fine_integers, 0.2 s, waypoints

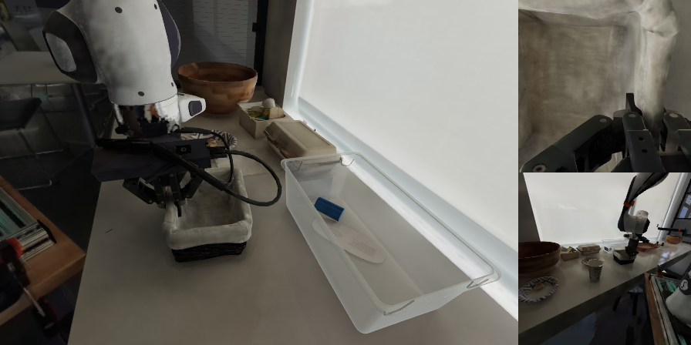R 238 -387 58, 4 -5 -100, -73 68 -7, 13. Camera 21 -691 396, 71 42 -57, 55 -83 8
23773,-38691,5754,-12389,28612,-964,1325

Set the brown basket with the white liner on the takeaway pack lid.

23802,-38480,5858,-12375,28616,-965,29
